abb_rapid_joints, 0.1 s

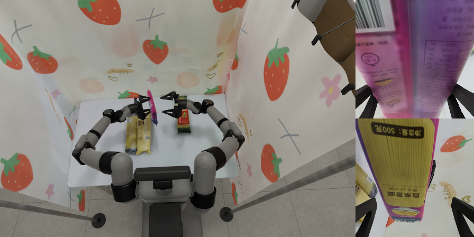R joints -46 35 -52 -74 -11 -61 -14, 477 18 262, 5 99 -9, 42 6 90, 90. L joints -40 48 -49 -81 -16 -48 -7, 513 94 217, 38 -90 -21, -44 2 -90, 77. Camera -169 -46 1279, 48 -1 -88, -3 -100 0
T_ROB_R: MoveAbsJ [-45.7,35.2,-51.8,-73.7,-11.3,-60.6,-14.0], vmax, fine, tool0;
T_ROB_R: g_MoveTo 90.0;
T_ROB_L: MoveAbsJ [-40.2,48.1,-48.7,-80.6,-16.4,-48.3,-6.6], vmax, fine, tool0;
T_ROB_L: g_MoveTo 76.9;

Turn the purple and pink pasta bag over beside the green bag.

T_ROB_R: MoveAbsJ [-45.8,34.7,-52.5,-74.5,-11.0,-59.3,-14.0], vmax, fine, tool0;
T_ROB_L: MoveAbsJ [-40.1,48.5,-48.5,-81.2,-14.4,-47.8,-5.7], vmax, fine, tool0;
T_ROB_L: g_MoveTo 60.3;
